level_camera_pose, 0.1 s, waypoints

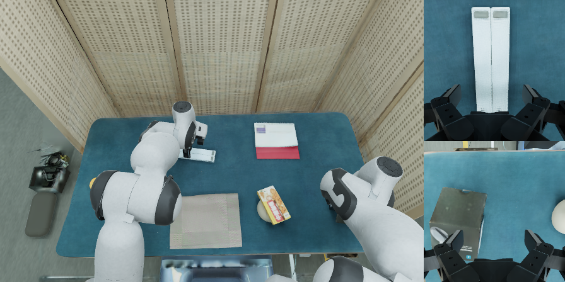R 475 987 293, 0 100 0, -100 0 -1, 85. L -125 1101 594, 0 100 -1, -16 -1 -99, 85. Camera 1170, -2 87 50, 100 2 0
R619747323500600500400500499085 L469775398500600499484499401085

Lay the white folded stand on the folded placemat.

R619747323500600499400500500085 L465784400500600500484500401085
